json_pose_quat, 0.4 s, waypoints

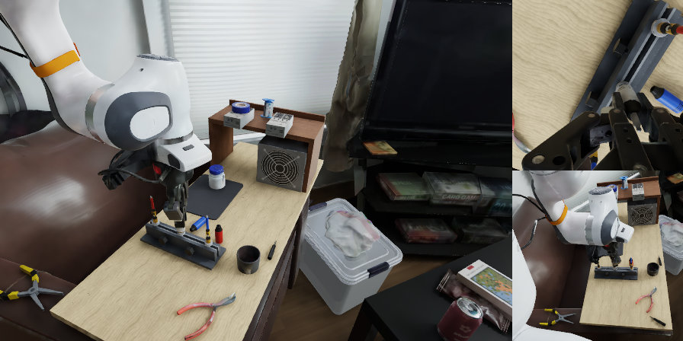R 455 -72 306, 0 -1 -100, 92 39 -1, 20. Camera 45 -392 744, 81 29 -52, 36 -93 4
{"arm": {"position": [0.455, -0.072, 0.306], "rotation": [0.001, 0.551, 0.835, -0.005], "gripper": 0.020}}

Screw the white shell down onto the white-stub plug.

{"arm": {"position": [0.451, -0.072, 0.300], "rotation": [0.003, 0.862, 0.508, 0.000], "gripper": 0.000}}
